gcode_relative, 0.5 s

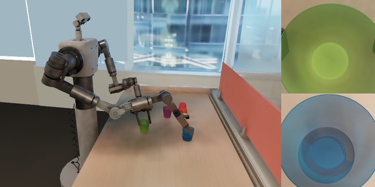R 758 -171 76, 56 13 -82, 23 -97 1, 93. L 459 -104 77, 27 -50 -82, -88 -48 1, 76. Camera 568 -1498 808, -9 93 -34, 100 10 0

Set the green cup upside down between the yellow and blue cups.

T1 G91 G1 X-6.9 Y7.0 Z48.3 A9.1 B0.6 C-0.8 S93.6
T2 G91 G1 X12.9 Y9.0 Z43.0 A-7.8 B5.1 C4.3 S60.0
